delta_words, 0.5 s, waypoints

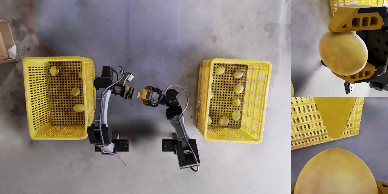R -4 1212 -154, -90 36 25, 27 1 96, 55. L -61 1174 -140, 82 53 -22, 51 -85 -13, 81. Camera 1500, 0 99 -14, 100 0 0

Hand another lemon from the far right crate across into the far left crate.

R right 1 down 2 near 1 tipnear 1 close 6 L right 59 down 37 near 13 tipaway 0 close 1
